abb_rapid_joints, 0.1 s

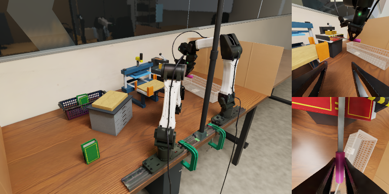R joints -4 95 80 -54 10 -21, 375 -316 168, 30 -22 -93, 21 -94 28, 21. L joints -57 110 32 80 -9 0, 285 -110 149, 70 -72 -1, -72 -70 1, 58. Camera -414 679 646, 69 -55 -47, -62 -78 -1
T_ROB_R: MoveAbsJ [-4.4,94.9,80.0,-54.5,10.5,-21.4], vmax, fine, tool0;
T_ROB_R: g_MoveTo 20.8;
T_ROB_L: MoveAbsJ [-56.6,110.0,32.4,79.9,-9.5,-0.4], vmax, fine, tool0;
T_ROB_L: g_MoveTo 58.1;

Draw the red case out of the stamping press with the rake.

T_ROB_R: MoveAbsJ [-6.1,91.3,75.9,-54.1,9.4,-23.3], vmax, fine, tool0;
T_ROB_R: g_MoveTo 0.0;
T_ROB_L: g_MoveTo 58.7;
